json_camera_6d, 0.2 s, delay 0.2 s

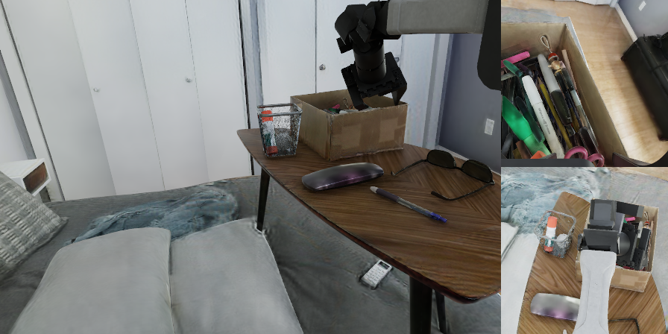R 307 -138 801, 39 31 87, 90 -32 -29, 64. Camera 304, -6 -92 -39
{"arm": {"position": [0.307, -0.138, 0.801], "rotation": [-0.188, -0.897, 0.401, 0.902, -0.319, -0.290], "gripper": 0.064}}

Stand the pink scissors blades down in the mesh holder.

{"arm": {"position": [0.310, -0.133, 0.804], "rotation": [-0.192, -0.897, 0.398, 0.900, -0.322, -0.292], "gripper": 0.065}}
